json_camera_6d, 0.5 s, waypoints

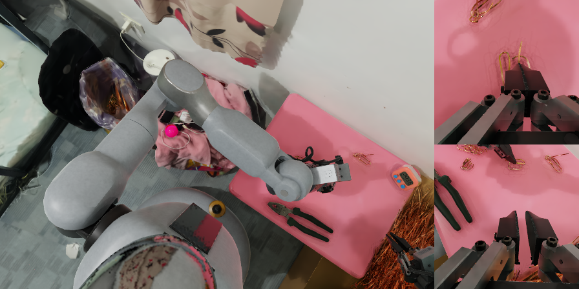R 447 238 850, -28 -51 81, 92 -39 7, 11. L 366 93 1004, 66 3 75, 14 97 -17, 1. Camera 1669, 0 -17 -98
{"right": {"position": [0.447, 0.238, 0.850], "rotation": [-0.282, -0.764, -0.581, 0.917, -0.393, 0.072], "gripper": 0.011}, "left": {"position": [0.366, 0.093, 1.004], "rotation": [0.739, -0.220, -0.637, 0.144, 0.975, -0.170], "gripper": 0.001}}

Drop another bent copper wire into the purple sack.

{"right": {"position": [0.447, 0.238, 0.850], "rotation": [-0.282, -0.764, -0.580, 0.917, -0.393, 0.072], "gripper": 0.012}, "left": {"position": [0.306, 0.061, 0.970], "rotation": [0.682, -0.409, -0.607, 0.296, 0.912, -0.283], "gripper": 0.000}}
